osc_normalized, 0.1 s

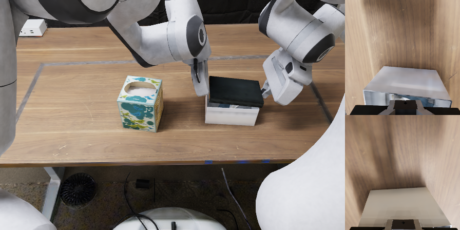R 477 -305 92, -7 45 -89, -99 8 12, 0. L 495 -122 108, -16 -29 -94, 99 -8 -14, 0. Camera -127 -16 695, 66 0 -76, -2 -100 -2

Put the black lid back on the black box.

[-0.018, 0.021, -0.001, -0.003, -0.003, 0.001, 1.00, -0.019, 0.019, -0.005, 0.000, 0.000, 0.000, 1.00]
